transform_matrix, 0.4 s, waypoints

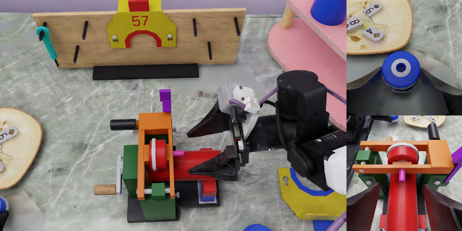R 252 -41 167, -5 99 -16, 100 5 -1, 68. L 175 364 42, 94 -25 -22, -26 -97 0, 58. Camera 5 -10 706, 51 1 -86, 1 -100 -1
right matrix: -0.001 0.999 -0.049 0.252 0.163 0.049 0.985 -0.041 0.987 -0.007 -0.163 0.167; gripper: 0.068
left matrix: 0.215 -0.260 0.941 0.175 -0.060 -0.966 -0.253 0.364 0.975 -0.002 -0.223 0.042; gripper: 0.058

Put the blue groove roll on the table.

right gripper: 0.069
left matrix: 0.292 -0.293 0.910 0.170 -0.126 -0.955 -0.267 0.357 0.948 -0.037 -0.316 0.043; gripper: 0.046
